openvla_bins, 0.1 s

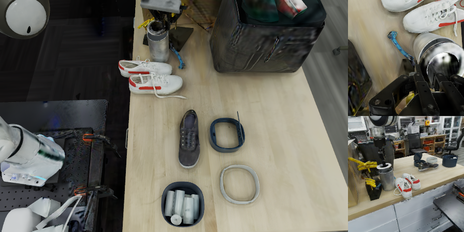R -31 -374 924, 1 46 89, -97 -20 12, 18. Camera 845, -1 -46 -89

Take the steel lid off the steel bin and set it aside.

127 140 122 128 129 128 1
